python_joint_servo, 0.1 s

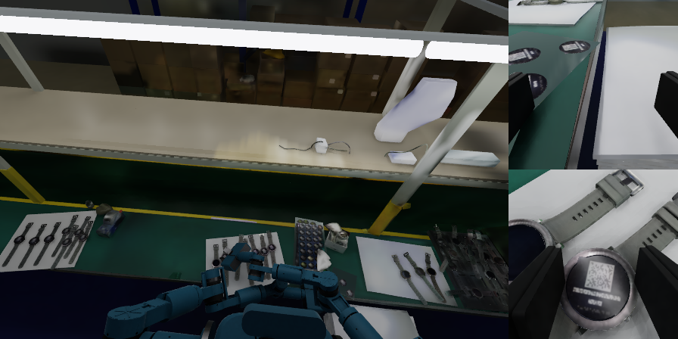R joints 153 -115 -14 48 53 -34 -151, 486 232 34, 32 59 -74, 89 -46 1, 40. L joints -124 -115 -19 37 65 20 96, 344 -318 15, 10 -96 -27, -100 -10 0, 72. Camera -73 59 1272, 70 5 -71, 9 -100 3
right.servo_j([2.678, -2.007, -0.244, 0.833, 0.922, -0.587, -2.638])
right.gripper.move(0.040)
left.servo_j([-2.156, -2.016, -0.337, 0.651, 1.137, 0.350, 1.677])
left.gripper.move(0.072)

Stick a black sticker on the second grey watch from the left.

right.servo_j([2.684, -2.006, -0.255, 0.837, 0.928, -0.583, -2.630])
right.gripper.move(0.047)
